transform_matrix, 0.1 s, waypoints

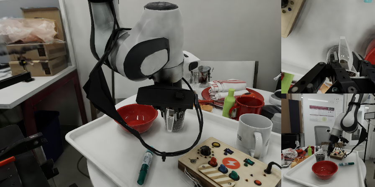R 567 -5 89, 28 18 -95, -51 86 1, 27. Camera 156 -364 403, 58 71 -39, 76 -65 -6
matrix: -0.816 -0.508 0.275 0.567 -0.476 0.861 0.176 -0.005 -0.327 0.013 -0.945 0.089; gripper: 0.027

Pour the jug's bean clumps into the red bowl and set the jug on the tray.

matrix: -0.810 -0.508 0.293 0.561 -0.477 0.862 0.175 -0.012 -0.341 0.002 -0.940 0.169; gripper: 0.000
